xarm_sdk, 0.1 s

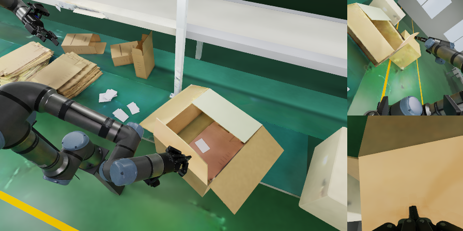R 73 -845 350, 63 -49 -60, 62 79 0, 0. L 329 -19 497, -33 -89 -32, -67 -1 74, 75. Camera -237 -911 1115, 52 22 -83, 38 -92 0
right.set_servo_cartesian([73.1, -845.1, 349.6, 179.6, 52.8, 141.5])
right.set_gripper_position(0)
left.set_servo_cartesian([328.7, -19.2, 497.3, 113.2, -36.3, -34.8])
left.set_gripper_position(726)

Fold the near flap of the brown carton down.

right.set_servo_cartesian([92.2, -850.6, 348.2, 179.8, 51.0, 141.6])
left.set_servo_cartesian([328.7, -19.2, 497.3, 113.3, -36.3, -34.8])
left.set_gripper_position(729)
